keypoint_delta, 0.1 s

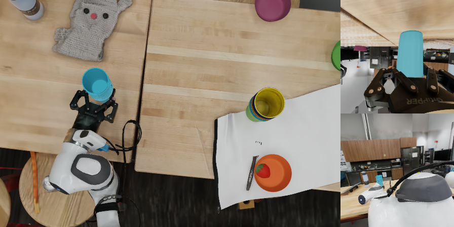R -208 1513 240, 32 30 90, -94 1 33, 68. Camera 1611, 0 99 10, 100 0 0

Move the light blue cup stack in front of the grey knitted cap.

R493517502466494512541493487
